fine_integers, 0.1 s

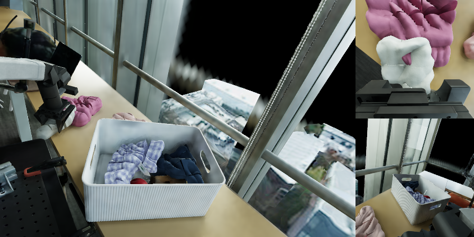R 350 371 20, 17 18 -97, 73 -68 0, 51. Camera 272 -377 537, 62 62 -48, 77 -59 23
34988,37066,2037,-27718,-11987,-3448,5133

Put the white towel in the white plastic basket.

35037,37133,2618,-27672,-11967,-3562,1148
